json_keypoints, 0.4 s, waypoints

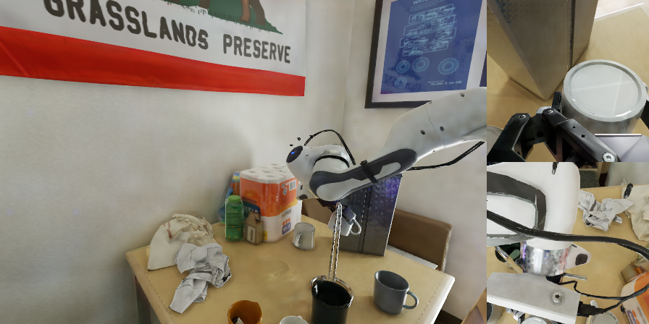R 669 -218 198, -19 -66 -73, -95 31 -3, 76. Camera 257 577 573, 77 -60 -21, -61 -79 2
{"arm": {"points": [692.2, -139.0, 285.7, 714.8, -232.8, 199.8, 623.8, -203.5, 197.1]}}

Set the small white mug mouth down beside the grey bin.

{"arm": {"points": [728.0, -101.5, 198.6, 745.2, -207.6, 138.5, 689.7, -201.9, 138.3]}}
